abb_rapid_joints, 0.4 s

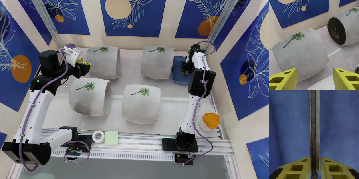R joints -10 138 120 -61 -3 1, 506 -394 54, 20 1 -98, -18 -98 -5, 11. L joints -1 59 66 -33 27 17, 319 220 349, 79 -47 -39, -53 -85 -5, 43. Camera -180 -42 930, 51 1 -86, 3 -100 1
T_ROB_R: MoveAbsJ [-10.5,137.5,120.1,-61.1,-2.6,0.8], vmax, fine, tool0;
T_ROB_R: g_MoveTo 10.5;
T_ROB_L: MoveAbsJ [-1.0,58.9,65.7,-33.0,27.2,16.6], vmax, fine, tool0;
T_ROB_L: g_MoveTo 43.1;

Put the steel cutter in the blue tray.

T_ROB_R: MoveAbsJ [-10.8,138.9,119.6,-59.2,0.3,1.3], vmax, fine, tool0;
T_ROB_R: g_MoveTo 0.0;
T_ROB_L: MoveAbsJ [-1.0,58.9,65.5,-32.8,27.1,16.5], vmax, fine, tool0;
T_ROB_L: g_MoveTo 43.7;
